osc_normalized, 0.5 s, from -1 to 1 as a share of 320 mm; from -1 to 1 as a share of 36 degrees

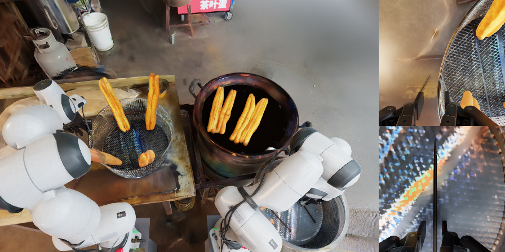R 157 -726 -112, -1 -1 -100, 38 -93 0, 27. L 455 446 219, 0 -6 -100, 13 -99 6, 35. Camera -116 -41 1182, 53 -3 -85, -3 -100 2

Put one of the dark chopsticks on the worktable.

[0.001, 0.000, -0.030, 0.000, 0.000, 0.000, 0.40, 0.000, 0.000, 0.000, 0.000, 0.000, 0.000, 0.23]
